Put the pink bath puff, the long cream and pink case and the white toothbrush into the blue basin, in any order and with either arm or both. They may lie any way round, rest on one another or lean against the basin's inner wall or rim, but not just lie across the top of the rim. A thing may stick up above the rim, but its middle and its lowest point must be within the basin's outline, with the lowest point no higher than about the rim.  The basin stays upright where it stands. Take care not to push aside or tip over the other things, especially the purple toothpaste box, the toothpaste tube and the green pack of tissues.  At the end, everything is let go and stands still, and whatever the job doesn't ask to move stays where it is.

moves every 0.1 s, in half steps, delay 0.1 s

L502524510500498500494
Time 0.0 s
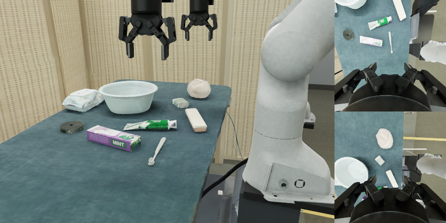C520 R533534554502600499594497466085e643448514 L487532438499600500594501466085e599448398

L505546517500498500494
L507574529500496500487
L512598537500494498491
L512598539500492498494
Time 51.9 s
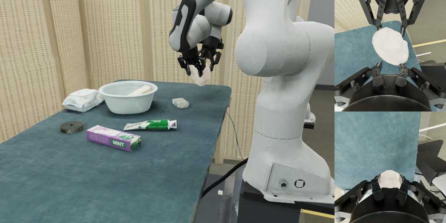C520 R548576612477590463584500446058e597443549 L535577591524590536584499446051e544467468

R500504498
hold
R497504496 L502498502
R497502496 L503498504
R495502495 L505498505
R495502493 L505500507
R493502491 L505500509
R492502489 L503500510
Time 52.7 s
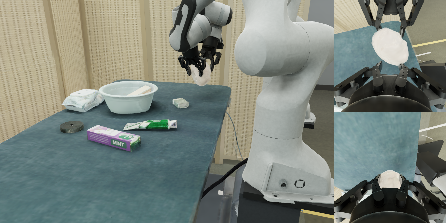C520 R548576612477590464584500446058e597443549 L535577592524590536584499446051e544468468

R494502489 L501500508
R494502489 L499498508
R496502488 L497498507
R496502488 L497498507
R496502488 L497498507
R498502488 L497498507
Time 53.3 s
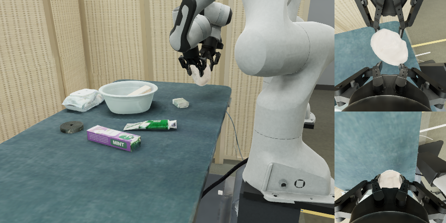C520 R547576612477590464584500446058e597443549 L536577592524590536584499446051e544468468

R498500488 L497498507
R500500490 L497496507
R500500490 L497496509
R500500490 L497496509
R500500490 L497496509
R500500490 L497496507
R500500490 L497496507
R500500490 L497496507
R500500490 L497496507
R481496481 L478490499
R463490471 L460486490
R437482459 L434478478
R419476450 L416470468
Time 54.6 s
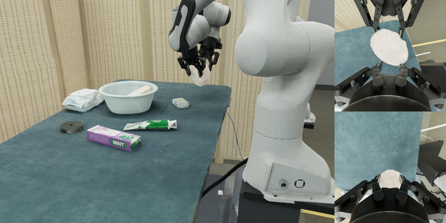C520 R545576611477591465584500446058e596443548 L534577591524590535584498446051e543468468

R430476452 L427466471
R428474450 L426460469506502501500
R427474448494500503500 L428456467506502501500
R438480453494500503500 L445460472506502501500
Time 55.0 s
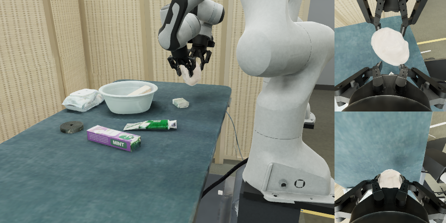C520 R535573607477591466584501446058e596443546 L523576587524591534585498447051e540467466

R432478450494498501500 L440458467506500501500
R425478447494498501500 L438458465506500501500
R434480452494498501500 L451460469508502501500
R425478447494498501500 L446458466508502499500
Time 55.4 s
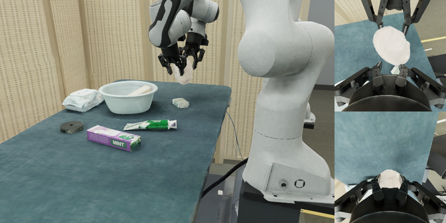C520 R524570602477591466584501445058e595442544 L511573582523591534585498447051e536465462

R419476446494498501500 L446456464508502499500
R428478450494498503500 L459460470508502497500
R419476450494496503500 L455458469508502497500
R415476448494498503500 L452458467508502497500
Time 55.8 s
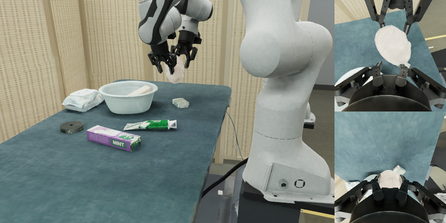C520 R516568597477591466584501445058e594442543 L501570577522591534585499447051e534464459

R425478457494498501500 L464462475508502497500
R416478454494498501500 L458460474507502495500
R408478455 L455460472507502495500
R417482462494498501500 L464464479507502495500
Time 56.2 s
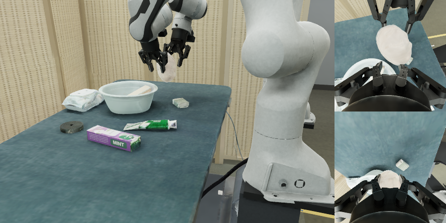C520 R506564591477591465584501445058e592442542 L489567571521591534585500447051e531463456

R409484459494498501500 L458466476507502495500
R402488456494498501500 L456468474507504495500
R413490463494498501500 L469472481507504495500
R405494460 L460476478507504493500
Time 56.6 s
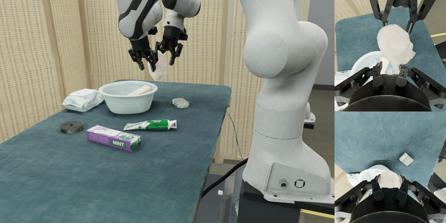C520 R498562586477591465584501446058e590443541 L480564567521592535585501448051e529462454

R399498459 L456480476507504493500
R408500466 L465484483507504493500
R399502465 L459488482507504493500
R393502464 L453494483507504493500
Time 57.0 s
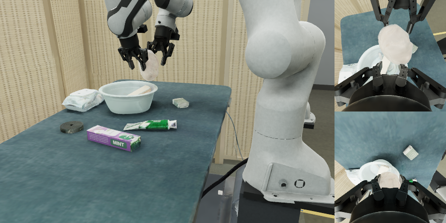C520 R487561579478591464584500446058e585444541 L469562560520592534586501448051e526463452

R400500471 L464496489507506493500
R394502468 L457500486507506493500
R388502467 L451502483507506493500
R401502473 L464502489507506493500
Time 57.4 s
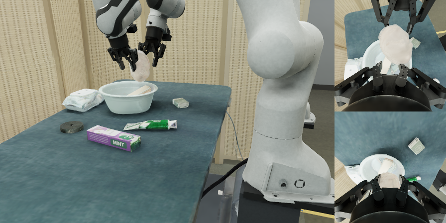C520 R477561574478591464584499447058e580446542 L459562555520592534586501448051e522465451

R401514473 L466514489507506493500
R405526474 L470526492507506493500
R420544482 L486542500507506493500
R434552490 L499552506507506493500
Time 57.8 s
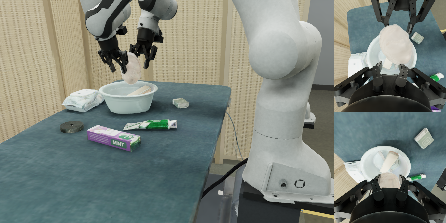C520 R469563571479591464585499447058e575449542 L451563551520592535586501448051e519467450

R447552496 L512552512507506493500
R456534501 L519536517507506495500
R458526504499500506500 L519526519510504497500
R460518504499500508500 L517520522510504497500
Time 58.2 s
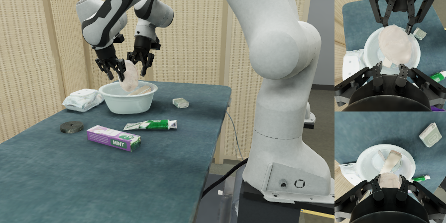C520 R466571569480591464584497446058e569452544 L448571550522592533585499448051e516471452

R460516504499498508500 L519518521510502497500
R462518504499498508500 L519518521510502497500
R464518504499496508500 L521518521510502497500
R464518504499496508500 L521518521510504497500
